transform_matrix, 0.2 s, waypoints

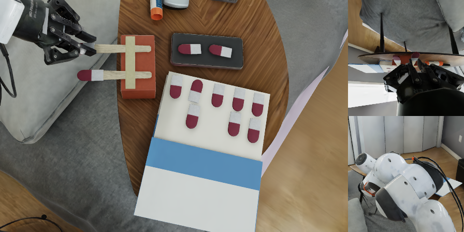R 588 -294 48, 9 -62 -78, 99 15 0, 25. Camera 299 -480 629, 27 0 -96, 10 -99 3
matrix: -0.121 0.988 0.092 0.588 0.772 0.152 -0.617 -0.294 -0.624 -0.003 -0.781 0.048; gripper: 0.025

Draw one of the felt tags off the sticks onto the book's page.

matrix: -0.105 0.990 0.094 0.583 0.770 0.141 -0.622 -0.274 -0.629 0.007 -0.777 0.050; gripper: 0.000
